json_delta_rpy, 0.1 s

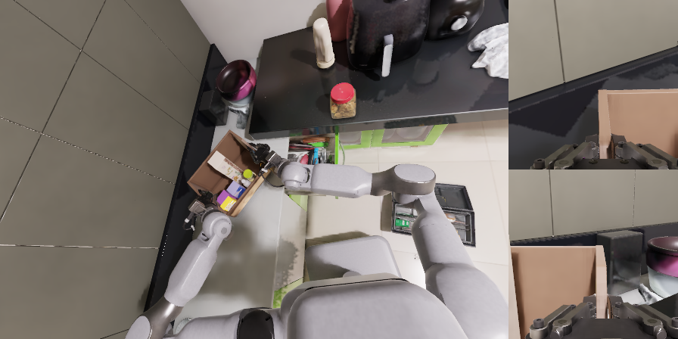R 653 259 58, 76 62 -17, 63 -77 0, 11. L 492 522 75, 69 57 -44, 63 -78 -1, 11. Camera 149 -43 848, 41 31 -86, -13 -91 -39

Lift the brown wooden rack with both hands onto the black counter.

{"right": {"position": {"x": 0.3, "y": 0.1, "z": -0.4}, "grip": 0.00}, "left": {"grip": 0.00}}
